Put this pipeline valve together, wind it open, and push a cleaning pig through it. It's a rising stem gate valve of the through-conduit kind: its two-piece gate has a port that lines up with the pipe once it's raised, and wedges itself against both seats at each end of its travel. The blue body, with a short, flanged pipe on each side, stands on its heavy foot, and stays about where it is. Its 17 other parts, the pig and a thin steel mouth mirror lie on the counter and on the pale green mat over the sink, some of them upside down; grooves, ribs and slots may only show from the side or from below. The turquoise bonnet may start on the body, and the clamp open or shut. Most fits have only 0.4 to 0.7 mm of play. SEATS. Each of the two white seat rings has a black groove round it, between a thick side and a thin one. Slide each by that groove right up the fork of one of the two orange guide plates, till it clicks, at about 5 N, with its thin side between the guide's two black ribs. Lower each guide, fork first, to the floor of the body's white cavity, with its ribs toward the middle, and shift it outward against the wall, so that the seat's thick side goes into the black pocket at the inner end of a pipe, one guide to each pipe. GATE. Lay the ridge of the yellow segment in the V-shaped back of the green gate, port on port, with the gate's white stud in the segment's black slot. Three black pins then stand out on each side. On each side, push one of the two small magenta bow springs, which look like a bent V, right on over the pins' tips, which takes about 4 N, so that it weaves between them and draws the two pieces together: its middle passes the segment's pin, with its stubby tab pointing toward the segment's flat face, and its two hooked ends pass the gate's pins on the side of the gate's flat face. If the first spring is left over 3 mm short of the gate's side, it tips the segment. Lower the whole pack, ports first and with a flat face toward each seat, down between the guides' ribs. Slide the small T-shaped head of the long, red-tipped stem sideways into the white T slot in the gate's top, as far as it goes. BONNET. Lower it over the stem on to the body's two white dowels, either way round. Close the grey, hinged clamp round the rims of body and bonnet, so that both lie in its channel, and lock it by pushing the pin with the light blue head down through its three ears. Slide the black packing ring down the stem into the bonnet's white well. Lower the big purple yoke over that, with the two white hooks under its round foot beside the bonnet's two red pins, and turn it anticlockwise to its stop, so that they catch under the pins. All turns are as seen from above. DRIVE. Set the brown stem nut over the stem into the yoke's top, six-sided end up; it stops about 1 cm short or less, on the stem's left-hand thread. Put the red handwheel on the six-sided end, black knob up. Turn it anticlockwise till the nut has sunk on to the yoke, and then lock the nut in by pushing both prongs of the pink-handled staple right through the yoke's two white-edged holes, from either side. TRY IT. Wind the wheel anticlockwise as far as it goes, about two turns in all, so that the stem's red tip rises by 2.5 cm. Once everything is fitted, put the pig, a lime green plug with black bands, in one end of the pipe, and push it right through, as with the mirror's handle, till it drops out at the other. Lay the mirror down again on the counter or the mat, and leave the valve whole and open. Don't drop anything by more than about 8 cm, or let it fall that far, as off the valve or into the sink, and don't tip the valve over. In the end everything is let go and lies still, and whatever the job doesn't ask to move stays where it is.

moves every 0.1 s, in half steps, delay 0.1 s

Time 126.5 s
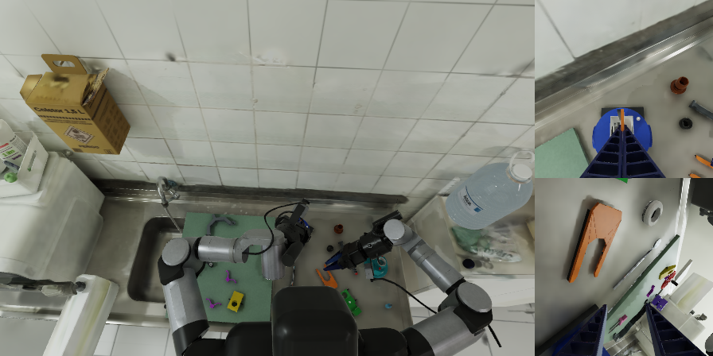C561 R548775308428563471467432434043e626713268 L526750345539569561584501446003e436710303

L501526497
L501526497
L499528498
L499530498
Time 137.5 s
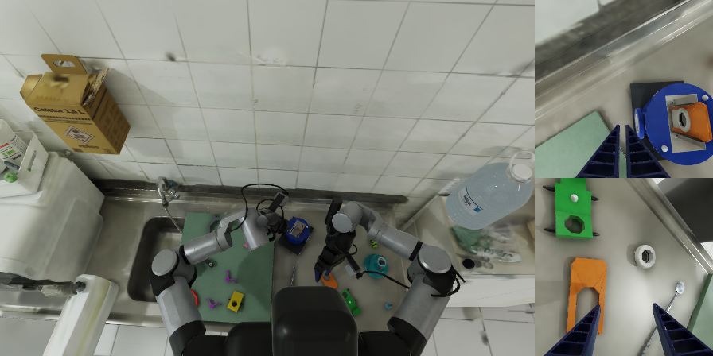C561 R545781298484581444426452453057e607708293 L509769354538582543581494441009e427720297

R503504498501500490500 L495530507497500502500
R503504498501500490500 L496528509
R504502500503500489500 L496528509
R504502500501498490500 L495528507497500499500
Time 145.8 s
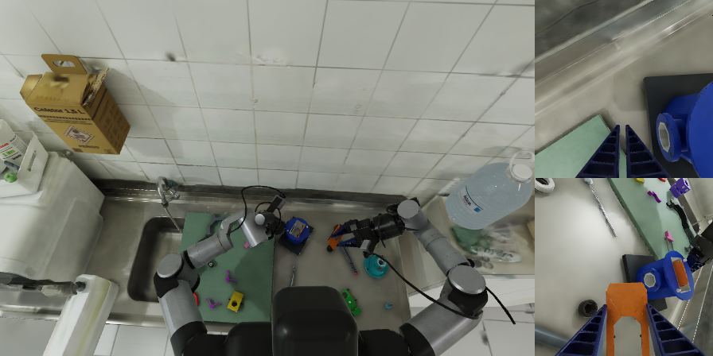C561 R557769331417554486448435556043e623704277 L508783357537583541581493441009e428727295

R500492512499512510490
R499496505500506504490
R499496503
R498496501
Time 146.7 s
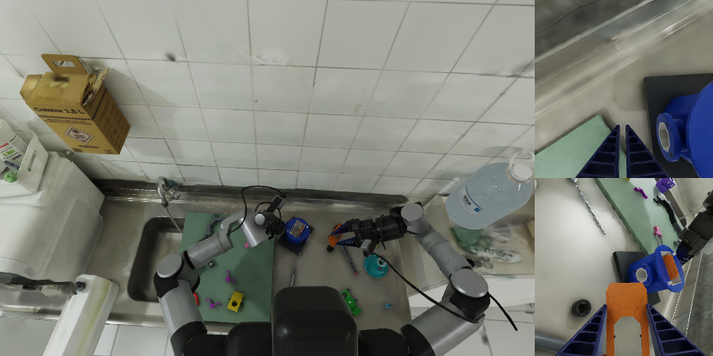C561 R557768332415551490454434559043e624705275 L508783357537583541581493441009e428727295

hold
L490492499502496499512
L480484498503492498512
L476480498505492497507
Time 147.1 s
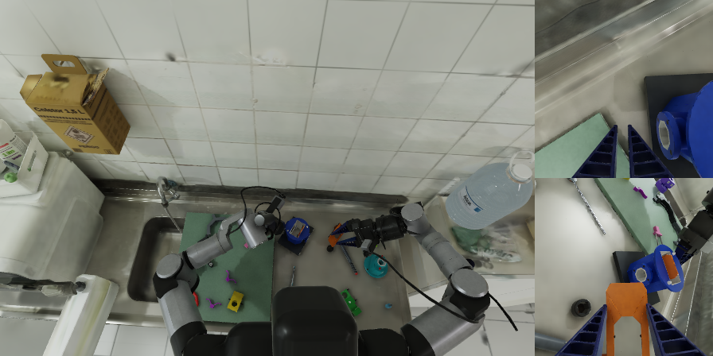C561 R557768332415551490454434559043e624705275 L506782357537582543582493444019e427727294

L476480498505492497500
L476480498505492497500
L480482498505492497500
L484480493504492495500
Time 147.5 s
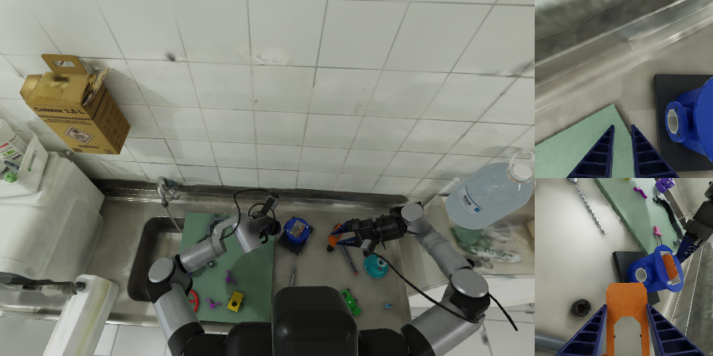C561 R557768332415551490454434559043e624705275 L502779357536580548585493448020e422727291

L485478490505492493500
L485476490507492492500
L486476487507492492500
L486474487507490492500
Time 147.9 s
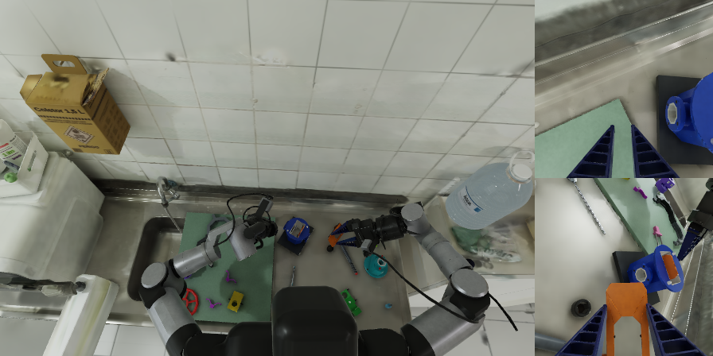C561 R557768332415551490454434559043e624705275 L499774354537576553588490453020e417728288

L488480491504492495500
L497482488503494494500
L503478485505494488500
L502478480505494488500
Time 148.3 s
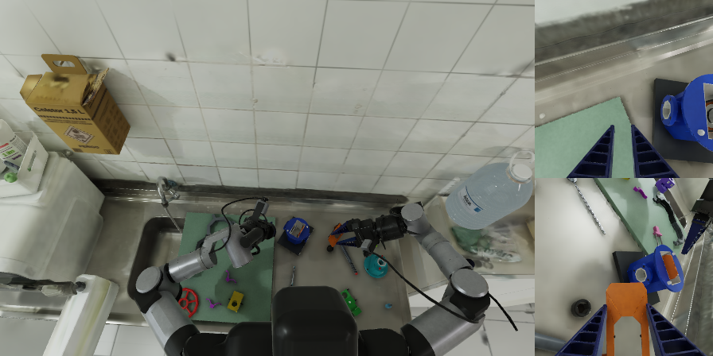C561 R557768332415551490454434559043e624705275 L498770352539572558590486458020e414729285

L502478480505494488500
L503478482505494488500
L508482482505494488500
L514484480503496489500
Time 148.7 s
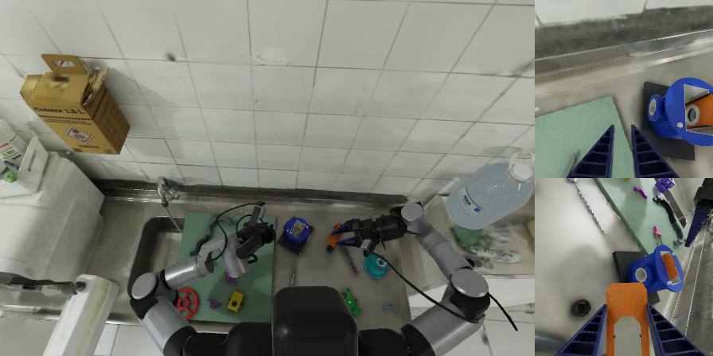C561 R557768332415551490454434559043e624705275 L499766348542566562590479462020e412731281

L519486480502498487500
L520484482502498487500
L520486479502496487500
L519486480503496489500
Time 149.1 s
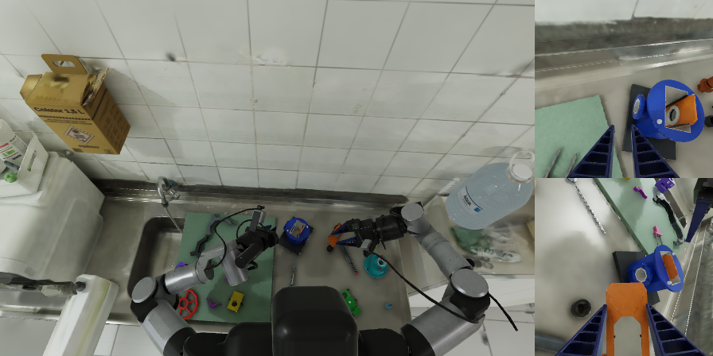C561 R557768332415551490454434559043e624705275 L503763344546562564589472463020e412734279

L520492482501500490500
L523492484500500488500
L525492483500498488500
L525492483498500489500
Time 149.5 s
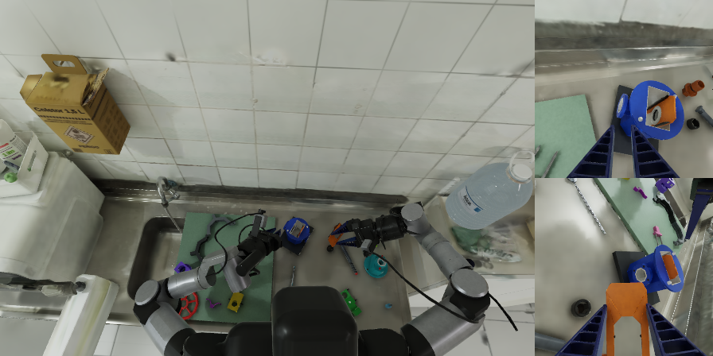C561 R557768332415551490454434559043e624705275 L507762341550557565587466464020e413738277

L524496482499500491500
L525494483499498491500
L526496481498500489500
L526496485498500489500
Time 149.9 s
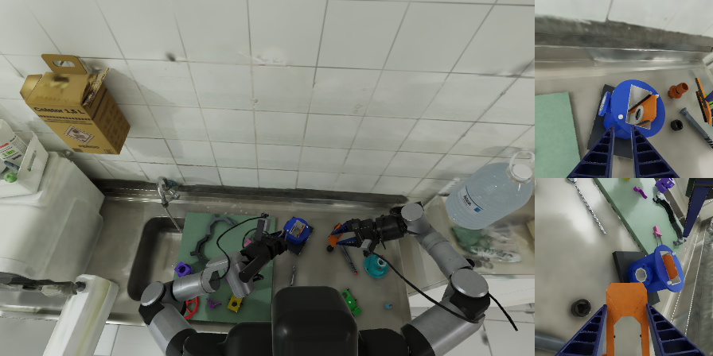C561 R557768332415551490454434559043e624705275 L512761338553554565584459465020e416742276

L526500485498500489500
L526500485499502491500
L526500485498502492500
L529498486498500492500
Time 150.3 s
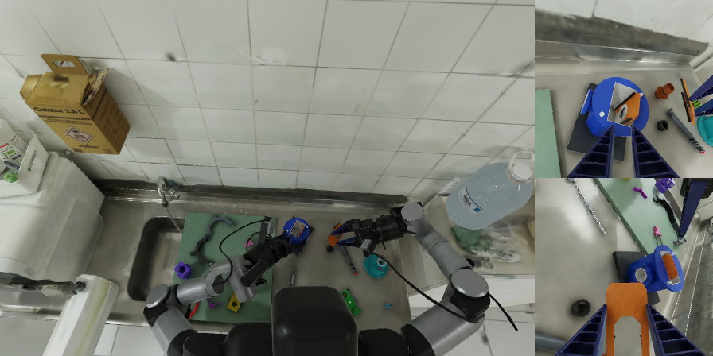C561 R557768332415551490454434559043e624705275 L518761335557551564581454465020e419746274

L529500486497500490500
L528500484497500490500
L517500493
L518502492499502494500
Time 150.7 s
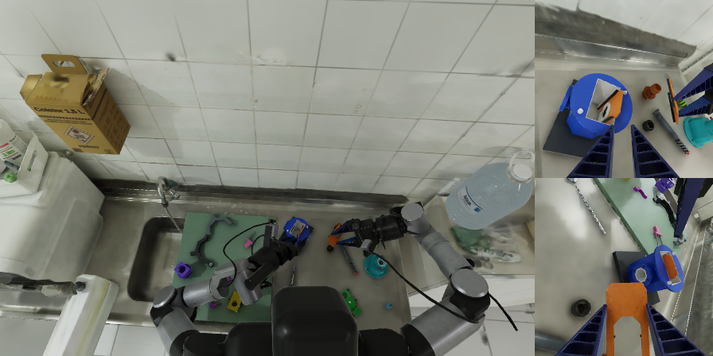C561 R557768332415551490454434559043e624705275 L523760333560549564578448466020e423750273

L523504492499502494500
L526506490496500493500
L527504491498500492500
L527504491498500492500
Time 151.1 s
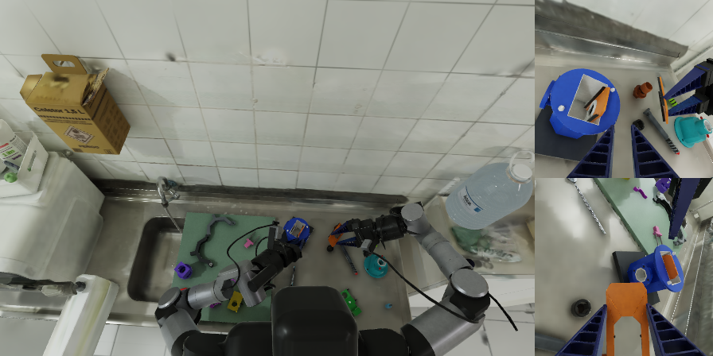C561 R557768332415551490454434559043e624705275 L528761331563546563575444466020e426753272

L526506490496502493500
L528504489496502493500
L518504495
L518504495497500495500
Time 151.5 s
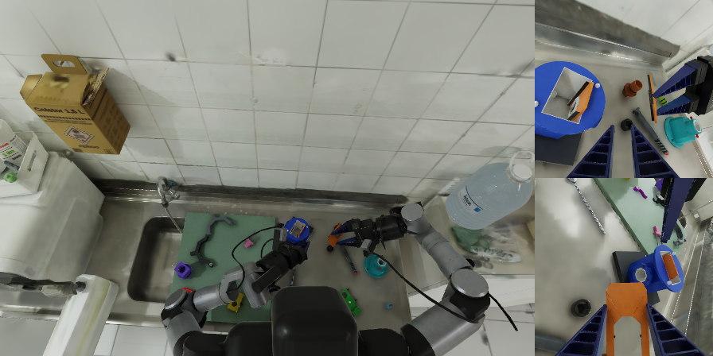C561 R557768332415551490454434559043e624705275 L533761329565545561572440466020e430756270

L522504494498500492500
L527506491496502493500
L526508492497502495500
L525506495497502495500
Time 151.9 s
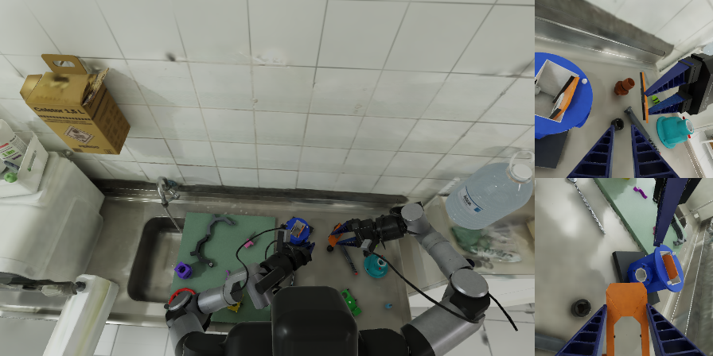C561 R557768332415551490454434559043e624705275 L538762328568542560569436466020e433758269

L522506494497500495500
L518504495
L518504495498502497500
L514504497497502495500
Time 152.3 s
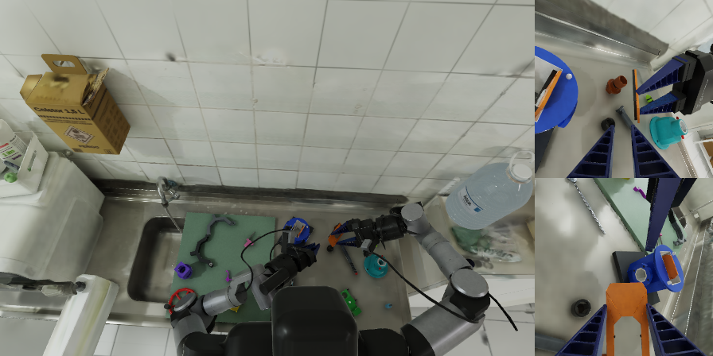C561 R557768332415551490454434559043e624705275 L542763327570541559567433467020e436759268

L508504498
L508504498
L511502498
L512504497499500498500
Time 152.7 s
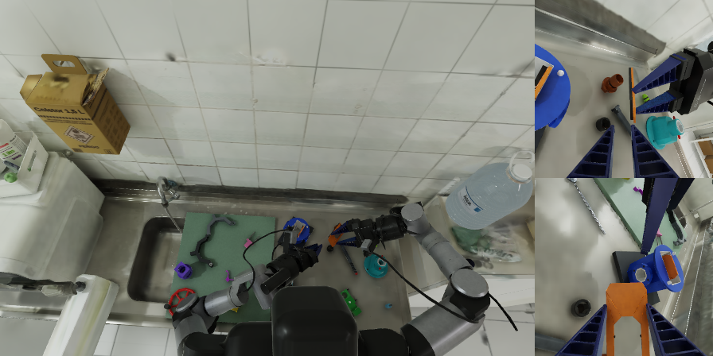C561 R557768332415551490454434559043e624705275 L544763327571540558566432467020e437760267

L511504498498500497500
L508504498
L508502498
L508502498499502498500
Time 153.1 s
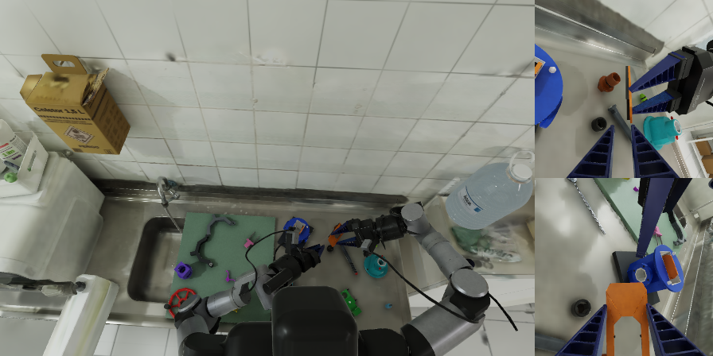C561 R557768332415551490454434559043e624705275 L546764326571539558565431468020e439761267

L506502499
L504502500
L506502499499500498500
L508502498
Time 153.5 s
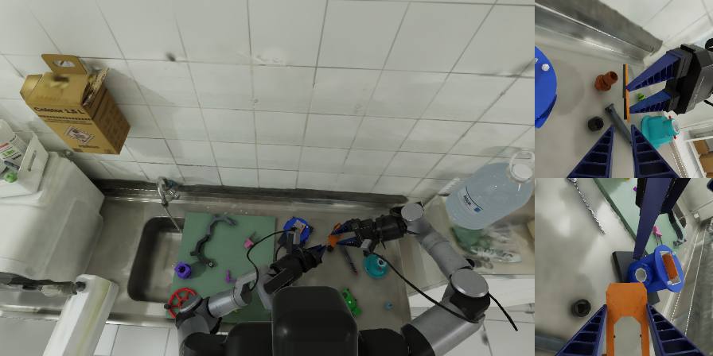C561 R557768332415551490454434559043e624705275 L548764326572539557563430468020e440761267

L506504499
L506502499499500498500
L506502499e498496508
L506502499e497494511
